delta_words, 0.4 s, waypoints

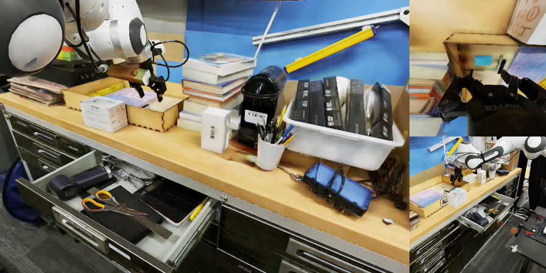R -191 296 846, 12 94 32, -92 -2 40, 80. Camera 730, 2 47 88, 100 -4 0

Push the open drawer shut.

R left 21 up 17 near 83 tipnear 5 cw 1 tipleft 1 close 1
